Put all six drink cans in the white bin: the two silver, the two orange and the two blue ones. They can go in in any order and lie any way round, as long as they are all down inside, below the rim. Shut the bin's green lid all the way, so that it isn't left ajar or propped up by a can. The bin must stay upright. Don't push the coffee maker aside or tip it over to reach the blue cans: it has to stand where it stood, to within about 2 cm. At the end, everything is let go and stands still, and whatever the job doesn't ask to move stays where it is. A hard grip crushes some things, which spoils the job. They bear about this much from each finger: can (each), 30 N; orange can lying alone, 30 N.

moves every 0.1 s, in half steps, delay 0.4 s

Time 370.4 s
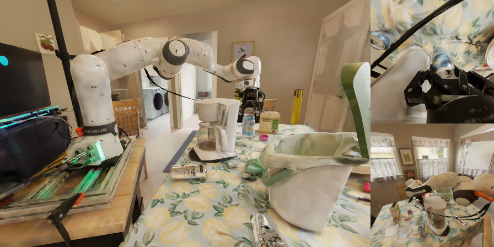C515 R587555449487594468590498456064e484476430

R488404382510470497500
R474410378513464497500
R463416377513460497500
R456432388512460498500
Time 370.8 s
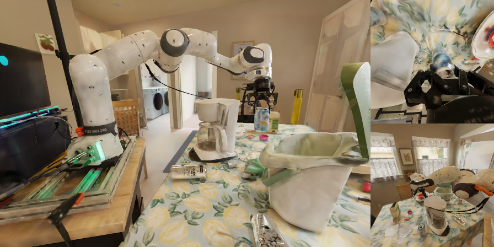C515 R595542431491594466593495463064e485467424

R453448403509464498500
R457460416507464496500
R462478448506474498500
R468482446503474497500
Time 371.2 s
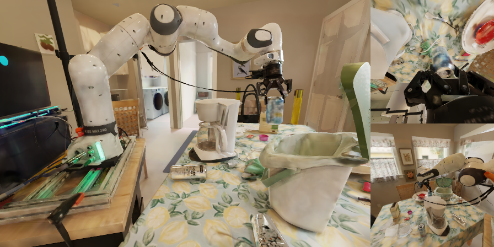C515 R598527412500595469597493478064e479450419

R474480438500472497500
R481476424499468496500
R481482440499476496500
R483484436499474496500
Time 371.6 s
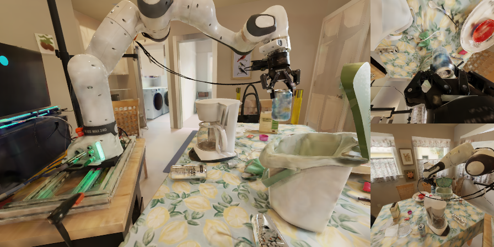C515 R596520398505596472599493492064e473438413

R486484433499472496500
R490484422498470494500
R487488441499476496500
R490492438496476495500
